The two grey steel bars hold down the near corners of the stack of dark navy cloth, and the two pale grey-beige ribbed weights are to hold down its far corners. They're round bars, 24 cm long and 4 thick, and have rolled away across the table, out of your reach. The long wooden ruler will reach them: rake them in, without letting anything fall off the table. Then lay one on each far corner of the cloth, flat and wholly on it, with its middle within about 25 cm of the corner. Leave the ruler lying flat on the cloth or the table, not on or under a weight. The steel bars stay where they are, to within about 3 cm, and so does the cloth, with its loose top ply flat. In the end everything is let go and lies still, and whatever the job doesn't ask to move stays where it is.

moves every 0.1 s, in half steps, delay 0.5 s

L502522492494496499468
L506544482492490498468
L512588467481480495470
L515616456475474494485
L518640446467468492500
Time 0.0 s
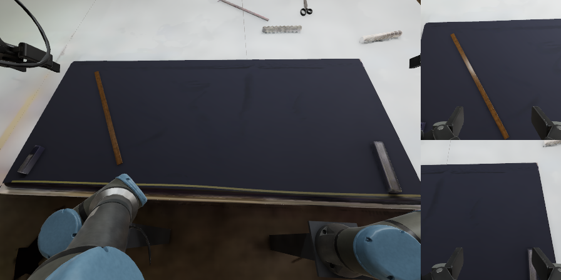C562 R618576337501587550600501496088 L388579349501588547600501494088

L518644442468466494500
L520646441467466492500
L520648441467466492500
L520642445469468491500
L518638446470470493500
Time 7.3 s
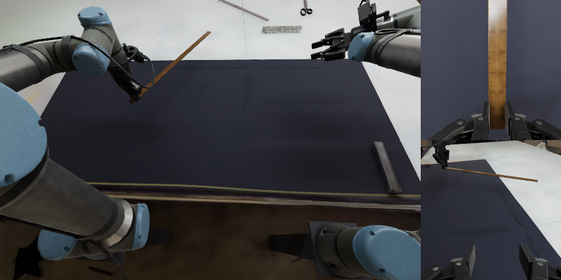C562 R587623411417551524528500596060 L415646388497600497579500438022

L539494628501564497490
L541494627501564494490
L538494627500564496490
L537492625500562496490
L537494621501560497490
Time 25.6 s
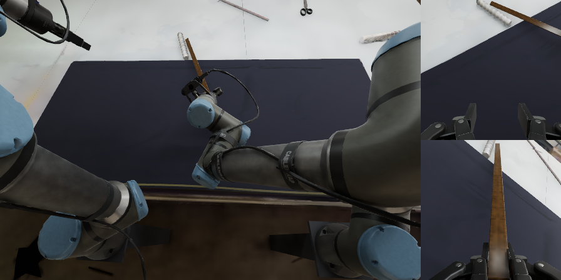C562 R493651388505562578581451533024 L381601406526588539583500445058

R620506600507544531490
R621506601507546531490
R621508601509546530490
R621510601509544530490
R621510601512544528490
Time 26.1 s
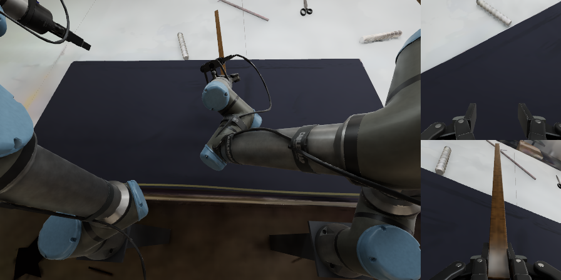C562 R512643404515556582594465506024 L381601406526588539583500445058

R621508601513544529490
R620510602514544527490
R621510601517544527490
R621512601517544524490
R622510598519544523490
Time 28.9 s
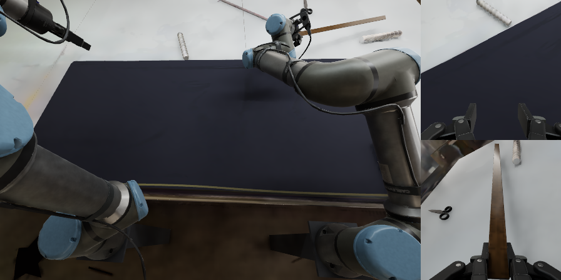C562 R611653486565552555529550418024 L381601406526588539583500445058

R503520531498522501490
R504504533499524503490
R504504526498524504490
R506506517499522506490
R510506513498520504490
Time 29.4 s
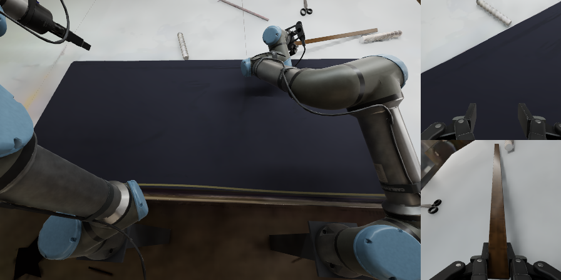C562 R611667487566554553525550417023 L381601406526588539583500445058

R514508496499516503490
R511506484500514500490
R514502470500510500490
R516492469500508500490
R520486460499506503490
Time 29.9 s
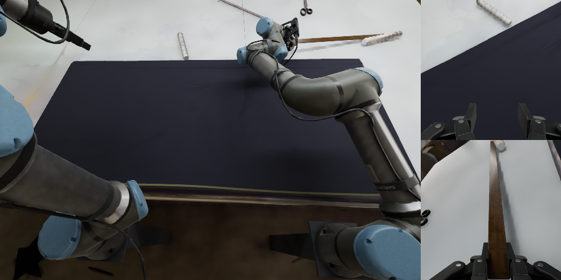C562 R611668493573556539508550414023 L381601406526588539583500445058

R524484455500506504490
R530484442
R531482436
R531486432499500503490
R529484433
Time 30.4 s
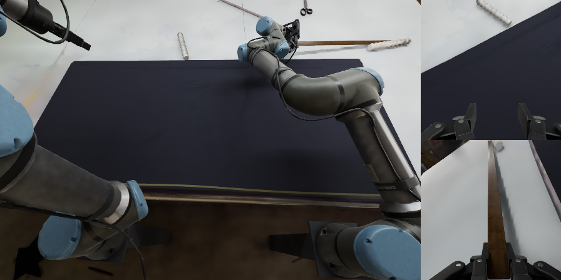C562 R614668488576557533500550413023 L381601406526588539583500445058

R523488431
R518490430
R512494429
R508496429
R507498428
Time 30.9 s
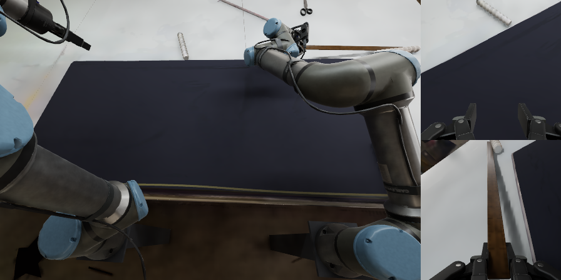C562 R620665475575558531498550413024 L381601406526588539583500445058

R505496429
R503496437
R502498447
R503498470
R502498487
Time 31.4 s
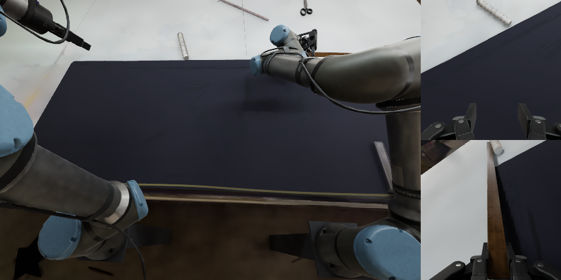C562 R623664458575559531497549413024 L381601406526588539583500445058

hold
hold
R499478506502498499490
R499456510500494496490
R481428500498496489490
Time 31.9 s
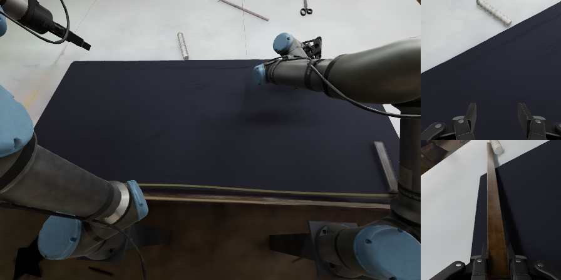C562 R624664447575559531497550413024 L381601406526588539583500445058

R462416488495498484490
R412446468487502487490
R378484455480502494490
R353510445476504499490
R355510444476504499490
R355510444476506499490
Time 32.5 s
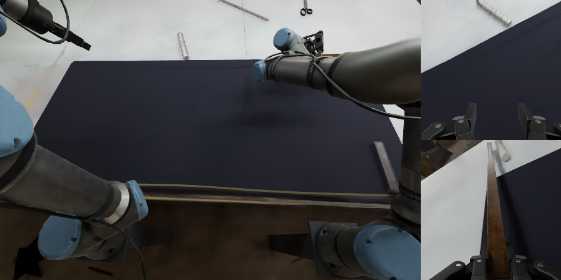C562 R621653446577555532502548413024 L381601406526588539583500445058

R354516442476504499490
R355516444476504499490
R355516444476504499490
R355516444476506499490
R354516442476504499490
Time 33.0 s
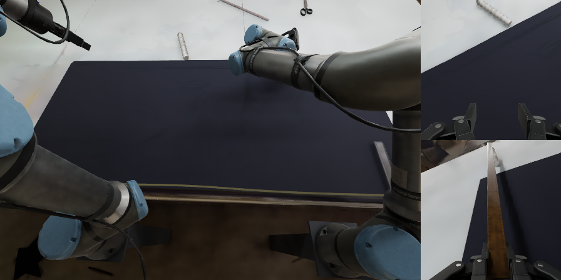C562 R591652435580557520501532405024 L381601406526588539583500445058

R355516441475504497490
R357516443475504497490
R394542458480504498490
R429568473488502500490
R474578488
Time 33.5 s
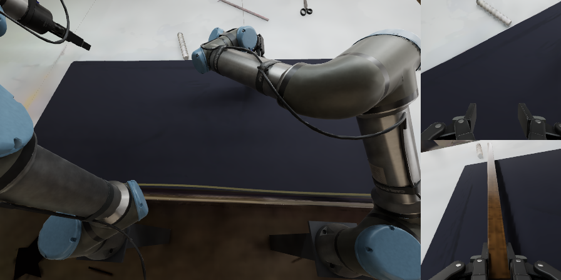C562 R561654423581558507498515401024 L381601406526588539583500445058

R487570494
R501552497
R502538499
R502520499
R502512499
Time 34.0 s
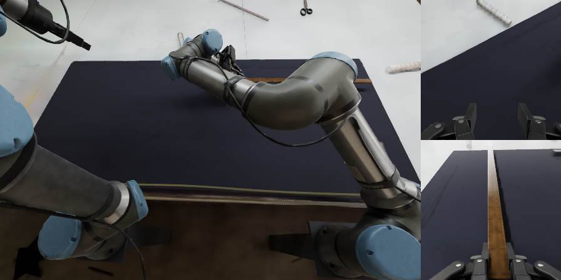C562 R535664413581558497496500400024 L381601406526588539583500445058

R502506499
hold
hold
hold
hold
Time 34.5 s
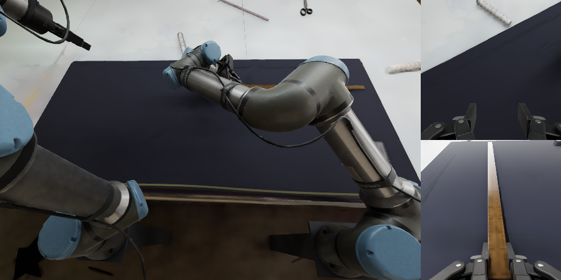C562 R535671413581558497496501400024 L381601406526588539583500445058

R500502500499500498540 L500500500500500500512
R500502500499500498540 L500500500500500500512
R500500500500500500540 L500500500500500500511
R500500500500500500537
R497478499500500507524
R493456500500500512511
R504422502502500522500
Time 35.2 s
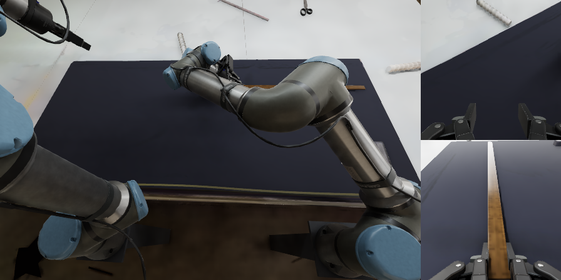C562 R535671413582557496496500400033 L381601406526588539583500445070

R518402506502500527500
R575424515501498521500
R617462522501496509500
R652492526501494502500 L500498500
R651494527
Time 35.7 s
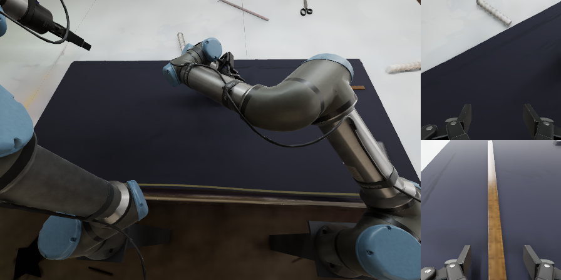C562 R535667413579561496496500400070 L381601406526588539583500445070

R652496526500496500500
R652496526500496500500
R652496526500494500500
R652496526
R652496526502494499500 L513510513500496500500
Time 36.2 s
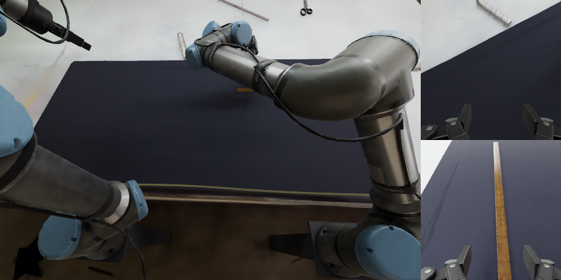C562 R556656417572569499498500400070 L381601406526588539583500445070

R654496525 L526522526502494499500
R654496525500494500500 L555544555504486500500
R655496526 L573558572506480499500
R652498526500494500500 L591568590508474497500
R652498526 L593572593508472497500
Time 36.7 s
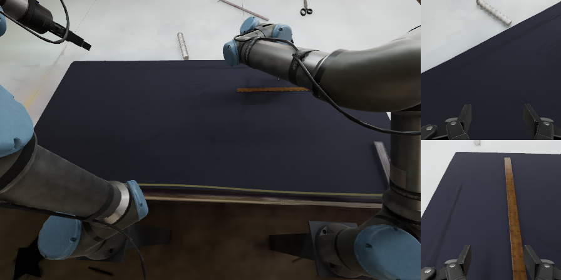C562 R591656423572569501502500400070 L381601406526588539584500445070

R653500523502494499500 L597574595508472497500
R654498525 L597574595508472497500
R654500525499494498500 L595572596508472497500
R652502526 L595572596508472497500
R652502526499494498500 L595572596508472497500
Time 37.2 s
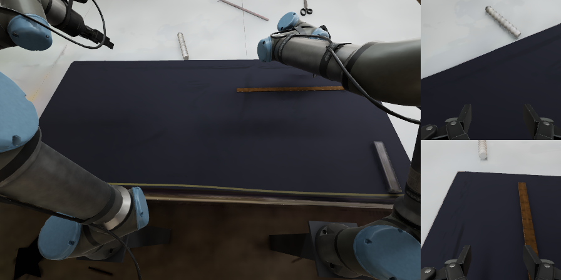C562 R629656429572569505506500400070 L397612423519586548591502460070

R652500526 L597572595511472498500
R654500525500494500500 L597572595511472498500
R652500526 L596572594509472499500
R651502524500494500500 L594572595508472497500
R651502524 L594572595508472497500
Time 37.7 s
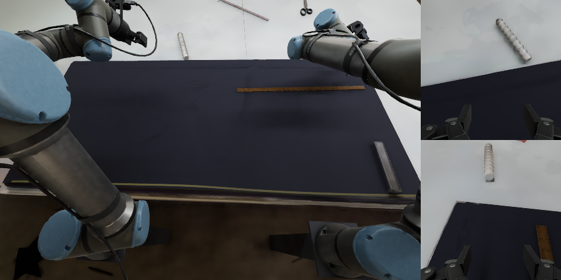C562 R661656435572569507510500400070 L417627443510582556598502479070

R646502523502494499500 L591570590508474497500
R639502522 L587566587508474497500
R604502516 L565554563506482499500
R576502512500498500500 L547540546504486500500
R534500505 L520520518
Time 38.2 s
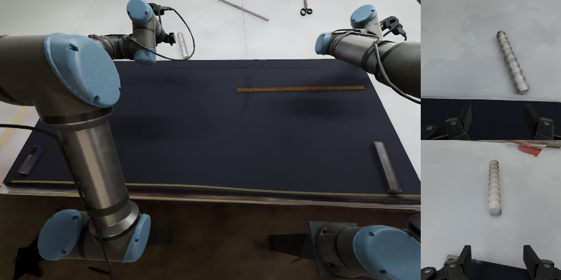C562 R695656441572569510514500401070 L438643465498578563600502502070

R515500502 L511510507
L501504497
hold
hold
R520510502 L497512518
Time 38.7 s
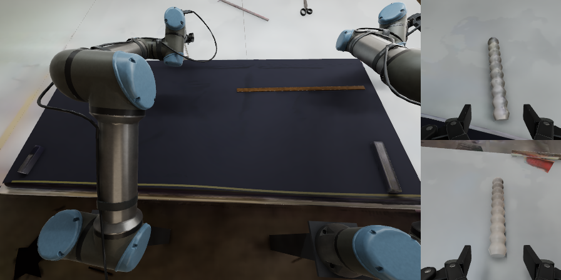C562 R720656445572568512516500401070 L454654480488574566598500518070

R540518504 L495522538
R570534506500504500500 L489538566500496500500
R584540507 L486548579
R594548508 L484556588498494501500
R593548506498504501500 L484556588498494501500
R581550506 L485558575
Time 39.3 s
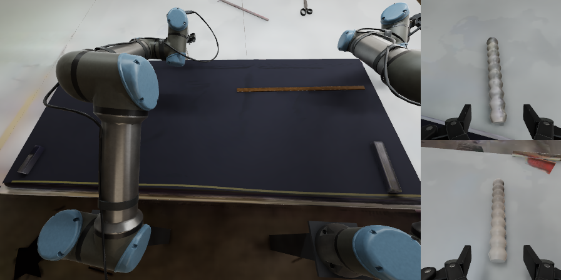C562 R724658445572568512517500401070 L454656484488574566598500518070

R571552505 L485558563
R554554504 L486560546
R544552503 L491556539
R530538503 L492544526
R523526502 L495530519
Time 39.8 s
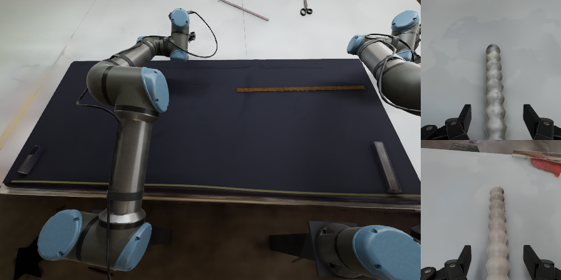C562 R742666447572569510514500401070 L451665501485574565598500522070

R512512500 L496516509
R506508499 L498510504
L497506499
L499504498
hold
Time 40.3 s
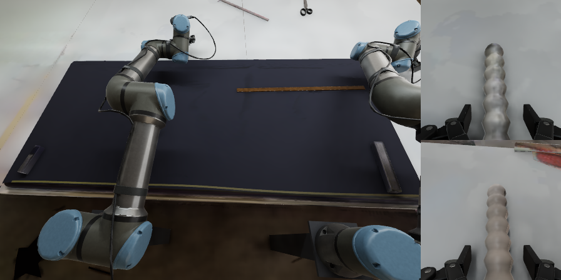C562 R753677448572569510513500401070 L449676511485574565597500523070

hold
hold
hold
hold
hold
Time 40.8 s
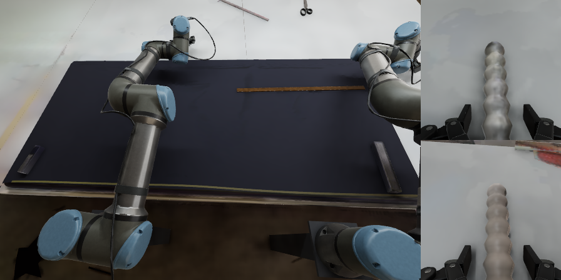C562 R754678448572569509513500401070 L449678511485574565597500523070

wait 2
R500500500500500500460 L500502500500500500460
R500500500500500500460 L500500500500500500460
R500500500500500500460 L500500500500500500460
R500500500500500500460 L500502500500500500460
R500500500500500500461 L500502500499500498462
R500500500500500500461 L500502500499500498462
R500500500500500500461 L500502500500500500462
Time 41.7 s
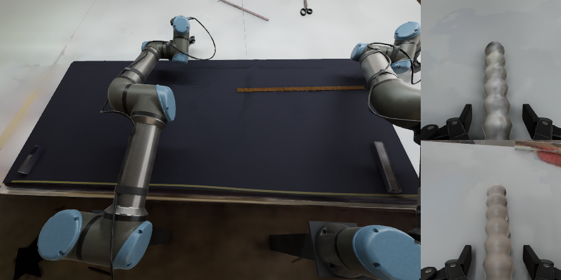C562 R754678448572569509513500401061 L449678511485574565597500523061

hold
hold
hold
hold
hold
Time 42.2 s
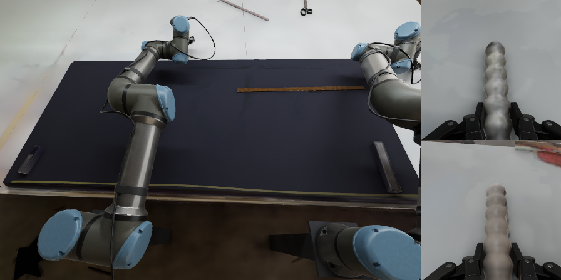C562 R754678448572569509513500401039 L449678511485575565597500523039

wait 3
R499476498 L500482504
R498452497 L501462509
R494410494 L500424504
R492380495 L498396497
R454384493502502499490 L478386476
R415404496502504499490 L456388464
R370444498502506499490 L409428444502504499490
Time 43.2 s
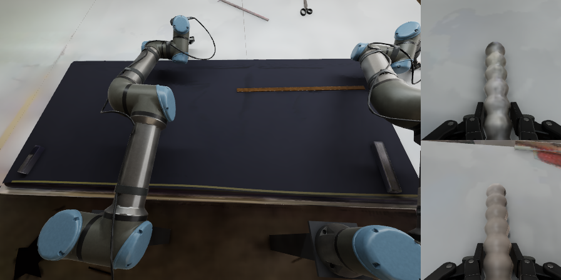C562 R754677448572569509513499401039 L449677512485575565597500523039

R352468500503506498490 L377458438502508499490
R337490499502508499490 L354488428502510499490
R337488499502508499490 L356484431503508501490
R339488498502508499490 L358484430503506501490
R336490498502506499490 L355484430503506501490
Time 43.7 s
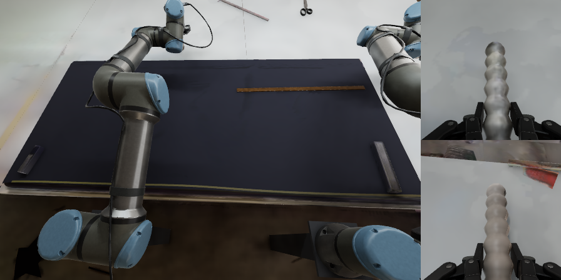C562 R741656446572569507511499401039 L442656506485575565598500522039

R337488499502508499490 L355486430502508499490
R337488499502508499490 L355486430502508499490
R337490499502508499490 L356488431502508499490
R337490499502506499490 L355486430503508501490
R337492499502506499490 L355488430503508501490
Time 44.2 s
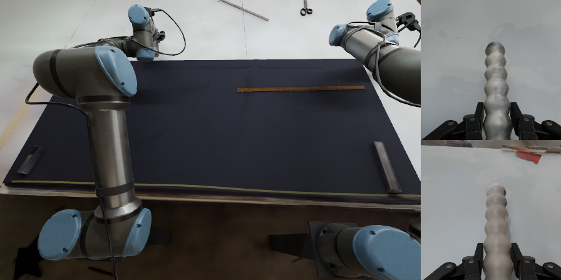C562 R703657445572569503505499400039 L409657489490575565599500516039

R339492498502508499490 L357488429501508502490
R380522499502506499490 L355488430503508501490
R418548501 L355488430503508501490
R468570501 L355490430503508501490
R482566502 L358490430501508502490
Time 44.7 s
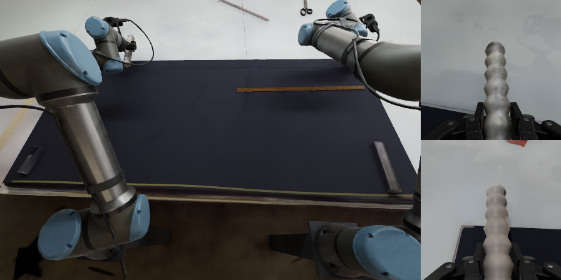C562 R670657445573569499500499400039 L379657474494575566600499510039

R498546501 L357490429501508502490
R498528501 L357490429500508500490
R498508501 L356492427502508499490
L359492428502508499490
L394520446503506501490
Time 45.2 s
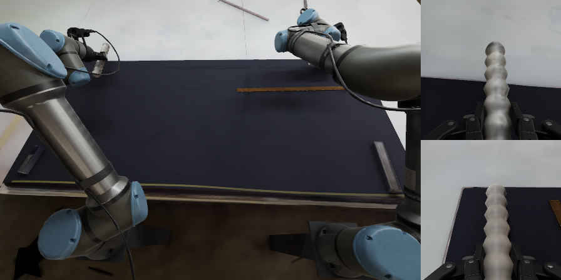C562 R649667444573568497496499400039 L343656456499575566600500502039

L430550466
L472566489
L487564494
L500542500
L500526500
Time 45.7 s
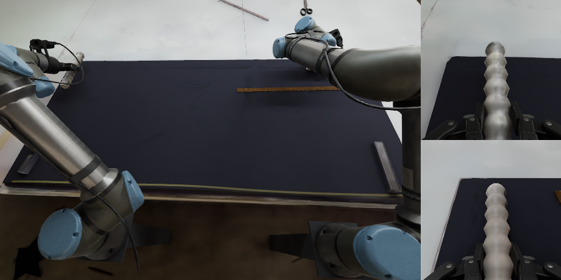C562 R649671444573568497496499400039 L312657440503575566600499496039

L500506500
hold
hold
hold
hold
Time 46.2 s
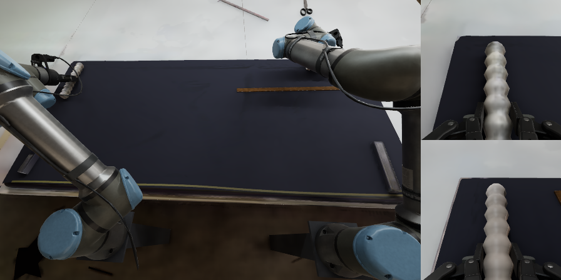C562 R649671444573568497496499400039 L308670438503575567600499496039

R500500500500500500527 L500500500500500500527
R500500500500500500527 L500500500500500500527
R500500500500500500527 L500498500500500500527
R500502500500500500521 L500498500500500500520
R493486500500500500508 L500480496500500500508
R488470500 L498462489
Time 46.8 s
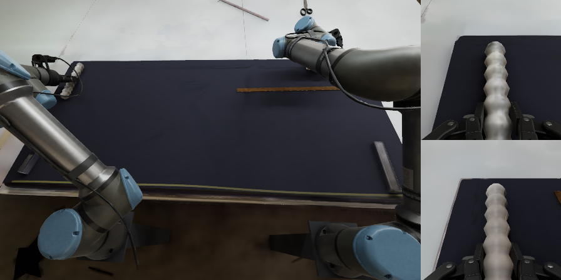C562 R649671444573568497496500400039 L308670438503574567600500496039

R477438500 L499432479
R471418502 L498414473
R466402491 L503398463
R467398478 L506394456
R473404456 L519400443
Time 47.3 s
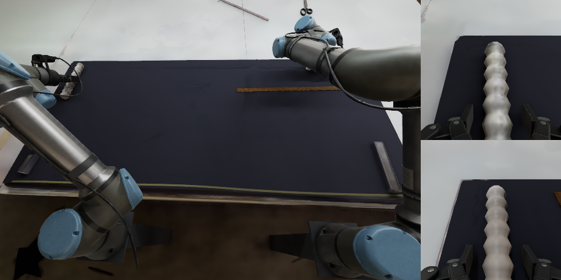C562 R648669445573568497496500400066 L308669438503574567600499496066

R477412439 L527406437
R486438443 L527432445
R490456457 L518450461
R496484479 L507478481
R498494489 L502488492
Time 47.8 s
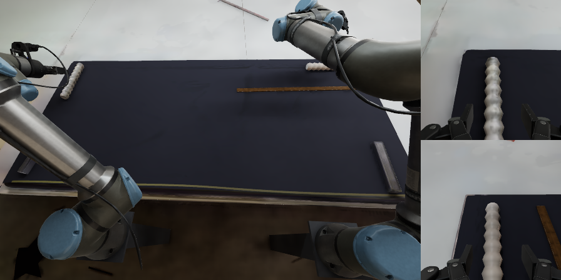C562 R642649442573568498497500400066 L309649430503574567600499496066

hold
hold
hold
hold
hold
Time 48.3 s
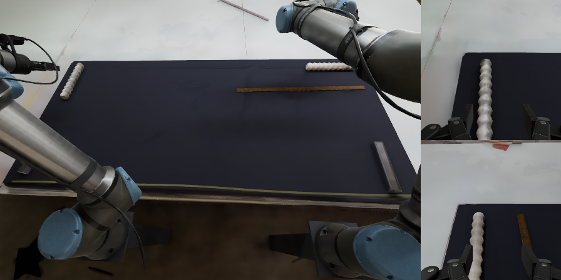C562 R639637433573568498497500400066 L314637421503574567600500496066

hold
hold
hold
hold
hold
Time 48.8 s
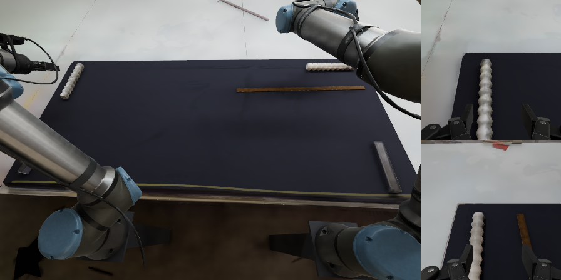C562 R639637433573568498497500400066 L314637421503574567600500496066

hold
hold
hold
